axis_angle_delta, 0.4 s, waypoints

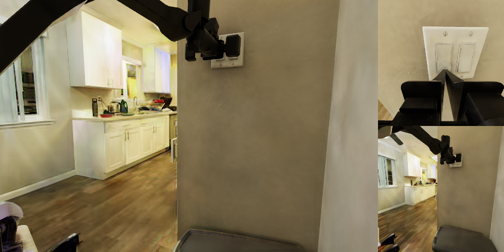R 667 30 492, 96 27 -9, 26 -96 -2, 0. Camera 71 -398 317, 71 69 -11, 70 -72 0

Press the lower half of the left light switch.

position: 0.3 0.0 0.0; rotation: 0.59 -0.64 -0.50 0.4
